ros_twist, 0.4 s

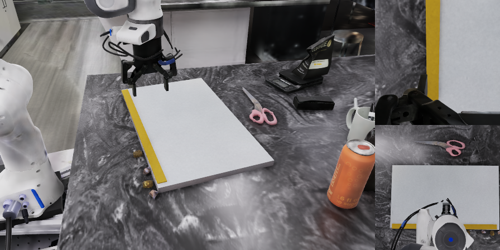R 366 -11 131, 1 1 -100, 100 0 1, 88. Camera 192 -803 553, 28 78 -55, 94 -34 0

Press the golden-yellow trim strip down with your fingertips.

twist: {linear: {x: -0.001, y: 0.000, z: 0.000}, angular: {x: 0.00, y: 0.00, z: 0.00}}
gripper: {position: 0.088}
